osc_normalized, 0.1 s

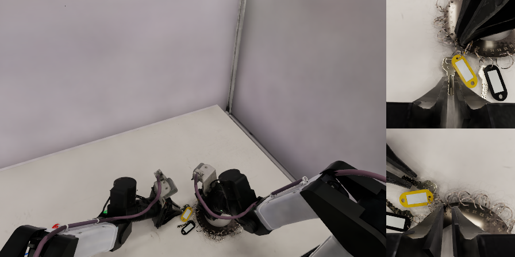R 334 -206 29, 77 36 -53, 43 -90 2, 12. L 351 -139 24, 0 -94 -33, -100 0 2, 6. Camera -33 0 714, 67 -33 -66, -44 -90 0

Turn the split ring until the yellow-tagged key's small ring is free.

[-0.003, 0.004, 0.019, -0.047, 0.102, 0.005, 0.71, 0.000, 0.000, 0.000, 0.000, 0.000, 0.000, 1.00]
